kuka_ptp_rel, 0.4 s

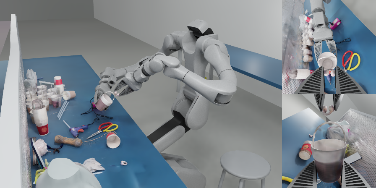R joints -74 -48 -16 -88 9 29 50, 311 -92 165, 42 86 -28, 73 -14 67, 63. L joints 54 60 27 -136 0 19 -60, 234 -7 261, 37 -69 -63, -64 30 -71, 28. Base. Camera 774 1458 818, -39 -85 -34, -91 42 0

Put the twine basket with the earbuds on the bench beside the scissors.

R: PTP_REL {A1 1.87, A2 0.25, A3 -1.01, A4 0.49, A5 -0.10, A6 0.63, A7 1.67}
R: GRIP(60.0)
L: PTP_REL {A1 -1.86, A2 -0.33, A3 2.74, A4 0.69, A5 0.59, A6 0.36, A7 0.90}
L: GRIP(25.1)
